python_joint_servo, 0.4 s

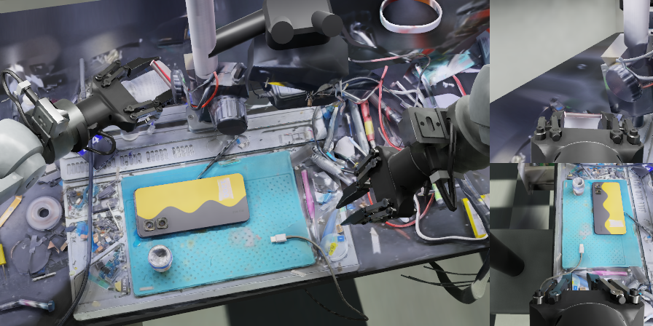R joints 76 37 -133 111 60 -8 -42, 386 -181 102, -1 46 -89, 100 3 0, 25. L joints -17 -54 88 -70 -73 -18 10, 664 29 56, 56 -76 -34, -83 -54 -16, 57. Camera 111 -2 955, 40 -6 -92, -16 -99 0
right.servo_j([1.330, 0.640, -2.328, 1.929, 1.045, -0.134, -0.739])
right.gripper.move(0.025)
left.servo_j([-0.304, -0.938, 1.528, -1.225, -1.269, -0.308, 0.177])
left.gripper.move(0.057)

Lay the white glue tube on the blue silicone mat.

left.servo_j([-0.324, -0.845, 1.476, -1.297, -1.234, -0.271, 0.218])
left.gripper.move(0.044)
